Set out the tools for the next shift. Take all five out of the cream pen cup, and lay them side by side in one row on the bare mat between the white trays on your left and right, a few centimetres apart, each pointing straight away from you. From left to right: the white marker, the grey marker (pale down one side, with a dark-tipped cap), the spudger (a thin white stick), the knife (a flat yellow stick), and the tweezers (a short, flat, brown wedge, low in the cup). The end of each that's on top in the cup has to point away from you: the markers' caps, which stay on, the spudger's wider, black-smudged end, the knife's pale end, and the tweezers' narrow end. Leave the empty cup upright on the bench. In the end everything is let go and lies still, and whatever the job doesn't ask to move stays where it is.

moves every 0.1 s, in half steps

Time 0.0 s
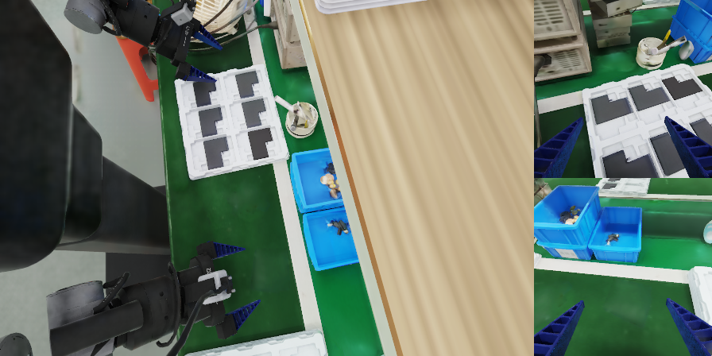C573 R488646246579556526531500405104e373585208 L465646375583555491491497400103e353569383

R503498484 L508500489487492506460
R503496468 L516500478474482510460
R506494436 L535492461455468515460
R508494414 L543492448438454521460
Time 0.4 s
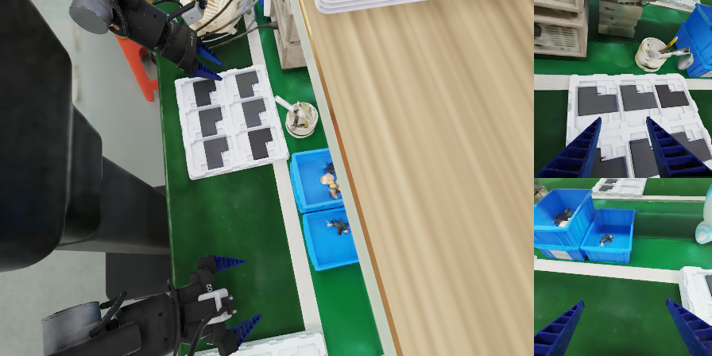C573 R489645237579555527531501405104e375581201 L468648369578562491513470405050e354576379

R507494402 L548486451432448520460
R507494402 L547486459430446519475
R506496426 L545488471432444518491
R502498448 L542488476430442517500
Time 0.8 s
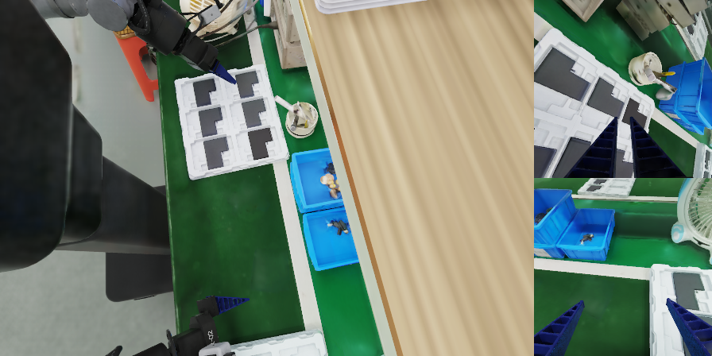C573 R491643222579556526531500405104e379571187 L475647362572568488549438439017e360593369

R500500474 L537492482431442515500
R498502489 L536496490433440516500
R498502498 L533498493432438520500
L535496495432438518500
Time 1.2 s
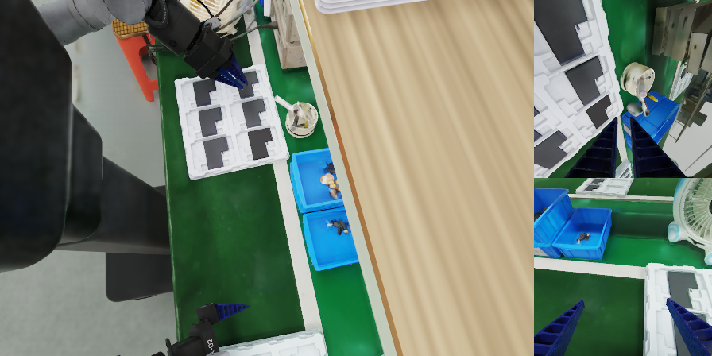C573 R491643219579556526531500405104e380568185 L483646358568571483573433514017e372605359

L535496497434438518500e541524486
L533500499434438518500e535516497
L533502499434440518500
L532504501432438520500
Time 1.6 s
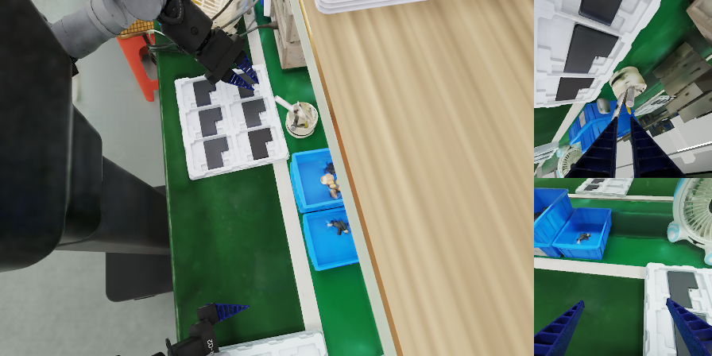C573 R491643219579556526531500405104e380568185 L490646358567571479558467574017e380610354

L536504504434438518500e539516486
L536506504434438520500e533510495
L535510499434440520500
L538510502434438520500
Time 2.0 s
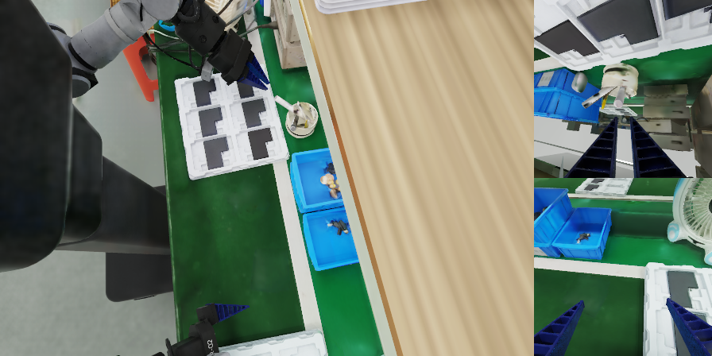C573 R491643219579556526531500405104e380568185 L497647358567570475517518597017e390613349

L542514501434438522500e547510487
L547514499434440522500e543506497
L548522493436442522500
L550524490436442522500
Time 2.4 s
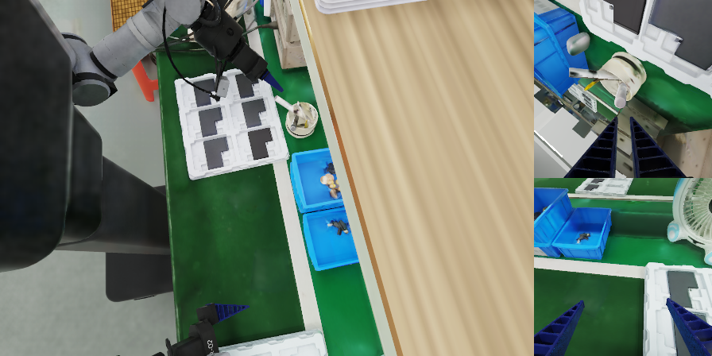C573 R491643219579556526531500405104e380568185 L506651358567568472468562572017e399615346

L540518492453458515500e527502508
L529514494470472511500e516500513
L515508494485488506500
L507502495
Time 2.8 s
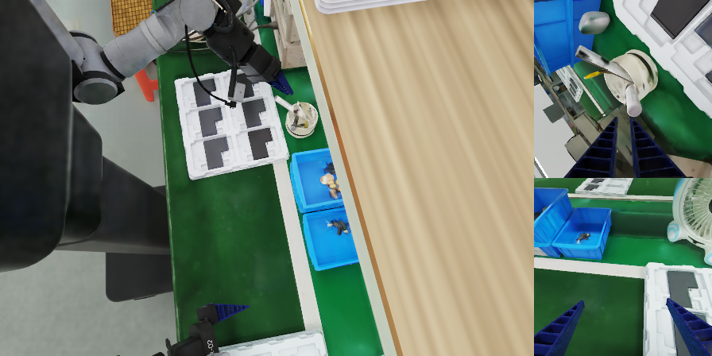C573 R491643219579556526531500405104e380568185 L511653357568567470452571551017e403615347

hold
hold
hold
L511512494495494505500
L520524489491486509500
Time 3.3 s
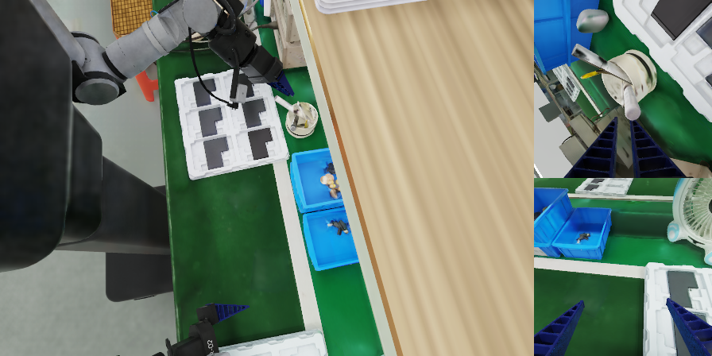C573 R491643219579556526531500405104e380568185 L512655357567568471450571550017e404615347

L529530482491488509500e517500511
L533534483493492507500e519498521
L524528488
L516520488
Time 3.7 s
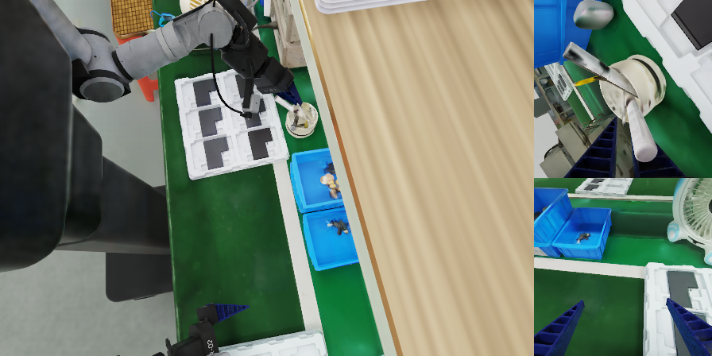C573 R491643219579556526531500405104e380568185 L518661354566569472444571542017e407615349

L509510495500500500482e498496528
L505502495500500500482e490496539
L496504499502500502495
L496504497
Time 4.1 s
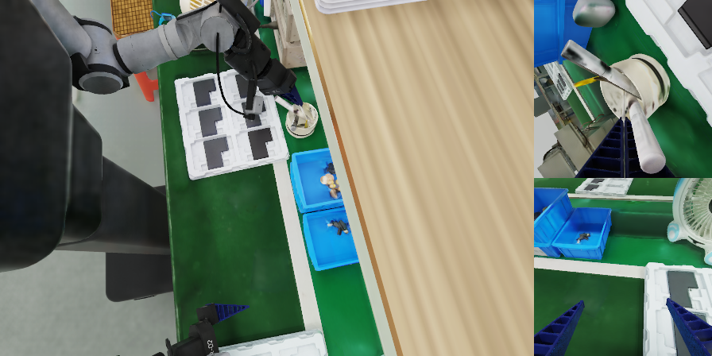C573 R491643219579556526531500405104e380568185 L519661353567569472444571542003e407614354

L496504497
L496504497
L496504497
L498502498
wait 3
L496488499
L492476501
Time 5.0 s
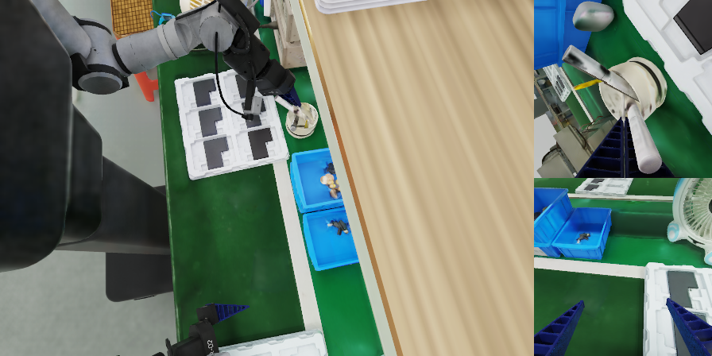C573 R491643219579556526531500405104e380568185 L518662353565570472443570542003e407614353

L491448509e482492540
L488428514e480490549
L493434509
L499446504
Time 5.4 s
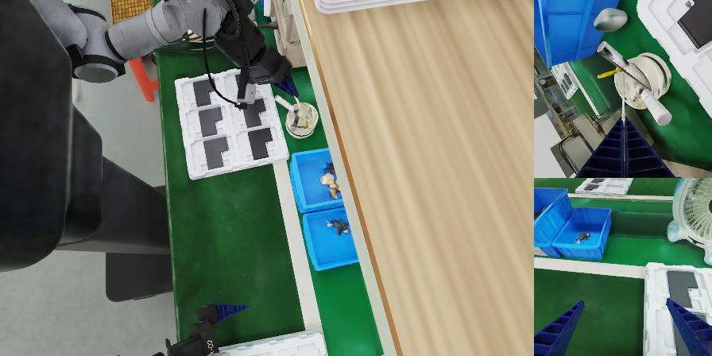C573 R491643219579556526531500405104e380568185 L515650353565571472442570542003e404613360

L503466507
L507482507
L505492505
L505492505
L505492507
L505492507
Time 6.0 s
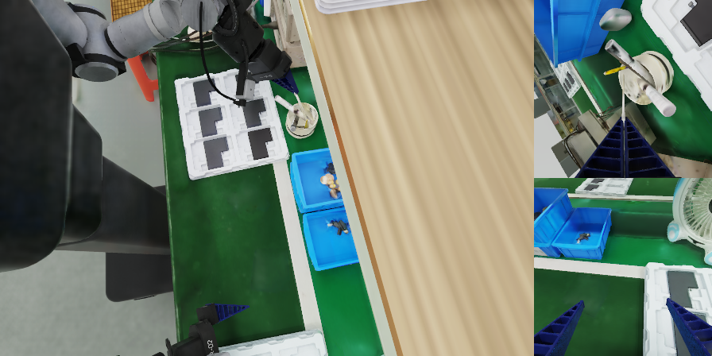C573 R491643219579556526531500405104e380568185 L515648354565570472443570542003e404613360

L505494505
L504496501
L502496500
hold
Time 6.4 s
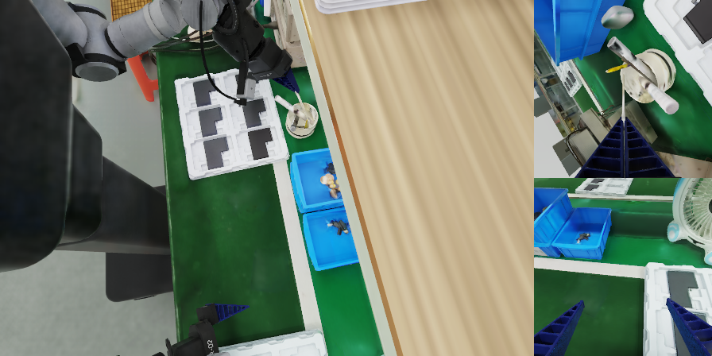C573 R491643219579556526531500405104e380568185 L515647354566570472443571542003e403613361

hold
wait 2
L476490496511514494504
L453480492522530487500
L414472478537552484500
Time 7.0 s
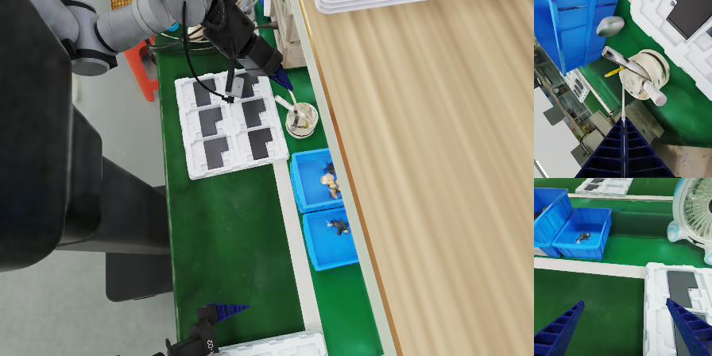C573 R491643219579556526531500405104e380568185 L509643353566569470457568559003e397611365

L390464464546570481500
L386472441535574493500
L392482426525572510500
L412496405508566526500
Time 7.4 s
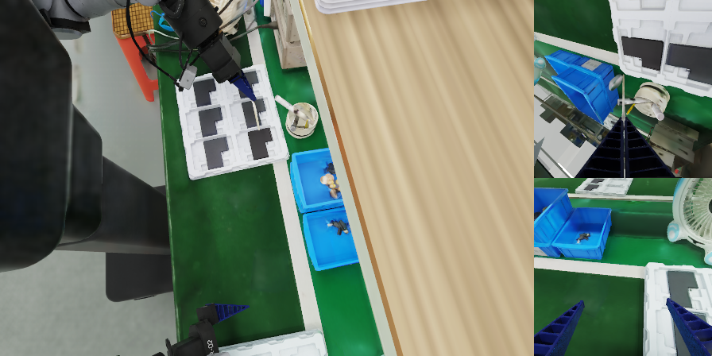C573 R491643219579556526531500405104e380568185 L486638340546576454497553585003e390603379

L428508393498556538500
L445524386497540546500
L454534381496530550500
L461542378500520549500
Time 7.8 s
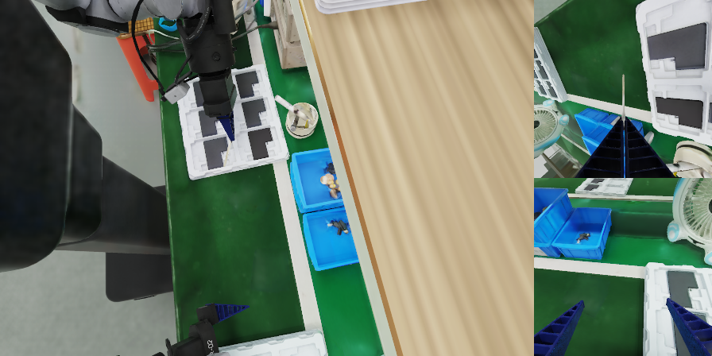C573 R491643219579556526531500405104e380568185 L474644316504583445501555583003e411604379

L464550381507510548500e611508449
L462554381515504543500e603504435
L463560387524502538500
L475560405524502528500
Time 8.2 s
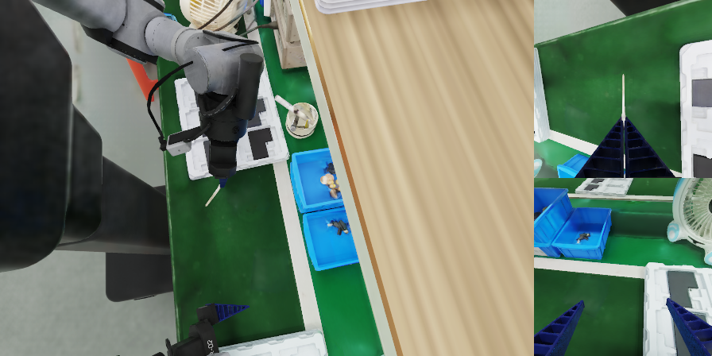C573 R491643219579556526531500405104e380568185 L468655292478587455487543589003e431606365

L487562429523500520500
L510560463514498512500
L531556485505500505500e536484477
L537556494e533484485
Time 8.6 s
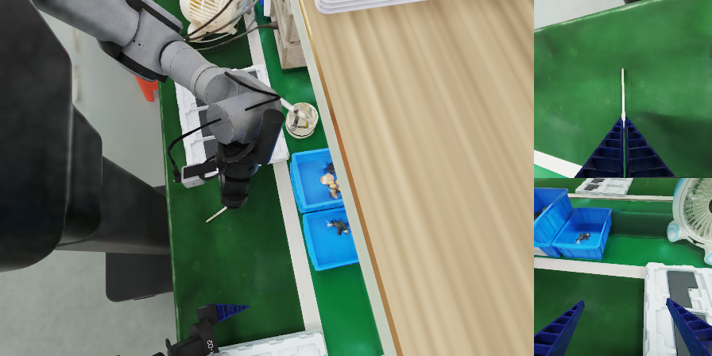C573 R491643219579556526531500405104e380568185 L472666284473588462483535592004e439605354

L530556493
L517542495
L507528497
L502514500502502500514
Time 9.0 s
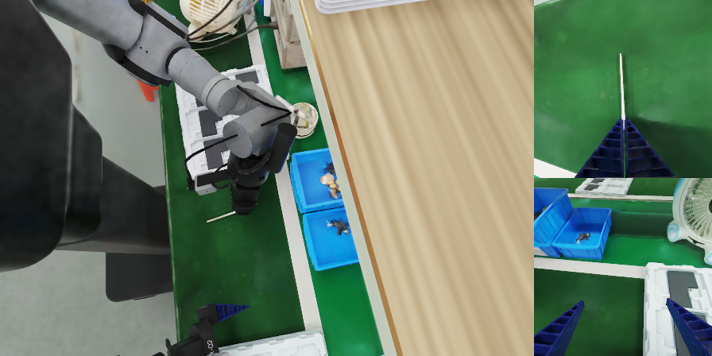C573 R491643219579556526531500405104e380568185 L475673282473588462483535592004e442604350

L500508502502502500512
L498504500500500500507
L496502499e507494509
L496502501e507494507
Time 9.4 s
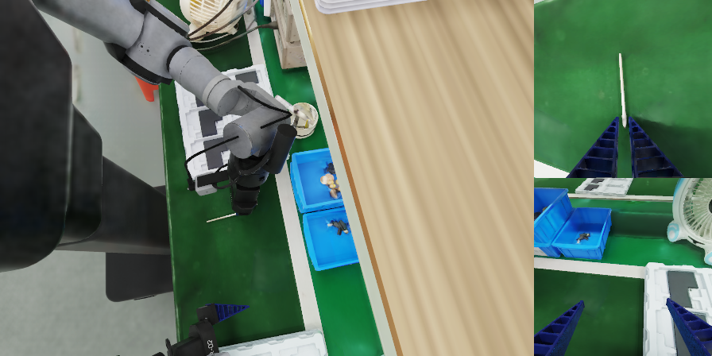C573 R491643219579556526531500405104e380568185 L475674282473588462483534592014e443603351

hold
hold
hold
hold
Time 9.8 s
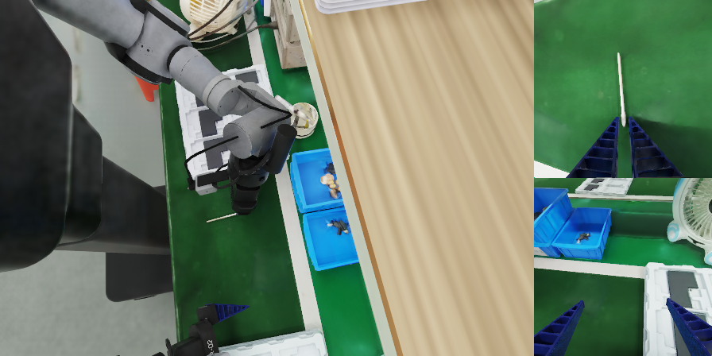C573 R491643219579556526531500405104e380568185 L475674282473589462484534593014e443603351

hold
hold
hold
hold
L503488505
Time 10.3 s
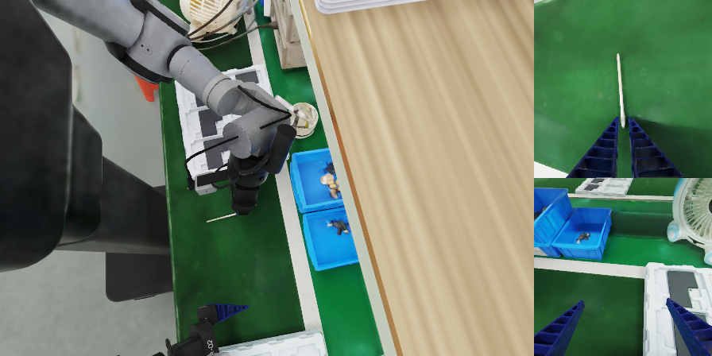C573 R491643219579556526531500405104e380568185 L475674283472588462483534593014e443603352

L508478511500502498500
L522466538497516481508
L531460560495526467508
L536466581493538452500
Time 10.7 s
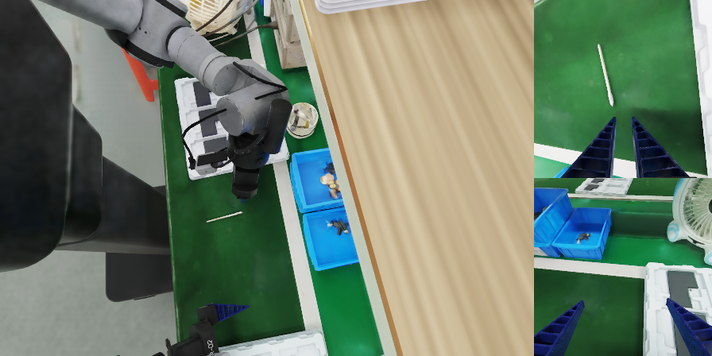C573 R491643219579556526531500405104e380568185 L480667292483592464504538593021e441601362

L542472592493552440500
L545474598498554439500
L546474590501554439500
L547474588508556438500
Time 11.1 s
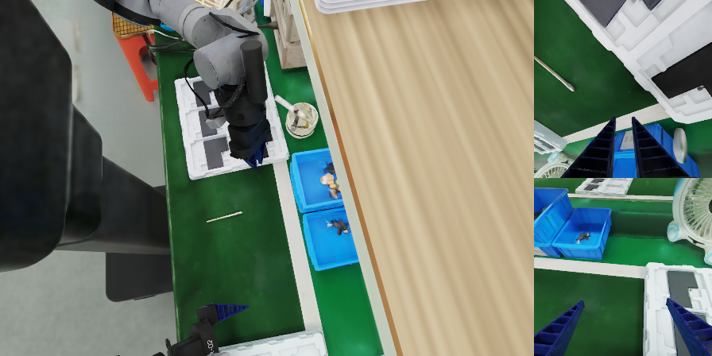C573 R491643219579556526531500405104e380568185 L490662312511593464557523579022e432595383

L547476588510556439500
L549476589514554439500
L548478591518552440500e445462554
L547476586521548443500e448464544
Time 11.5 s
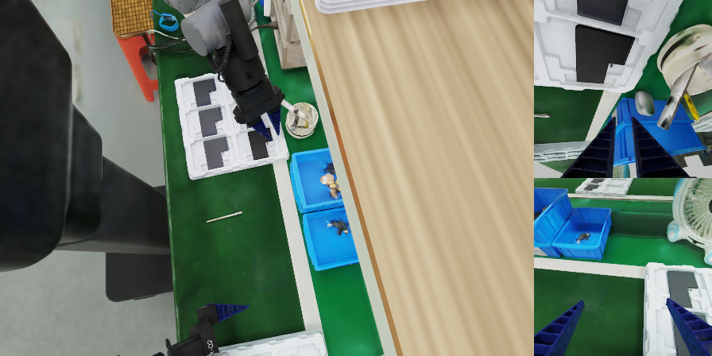C573 R491643219579556526531500405104e380568185 L501656330538585464586481547022e422586396

L547476588523544445500
L534482566519532458500
L522494552515518472500
L508500524508510487500
